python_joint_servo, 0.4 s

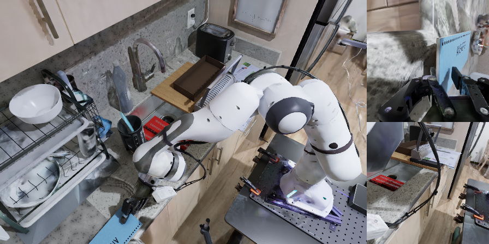R joints 29 38 15 -105 89 151 -40, 486 562 187, 1 81 -59, 2 59 81, 33. Camera 157 654 1074, 38 -52 -77, -81 -59 0
arm.servo_j([0.510, 0.660, 0.270, -1.824, 1.555, 2.643, -0.702])
arm.gripper.move(0.033)

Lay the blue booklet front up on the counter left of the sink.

arm.servo_j([0.401, 0.481, 0.259, -2.043, 1.568, 2.543, -0.770])
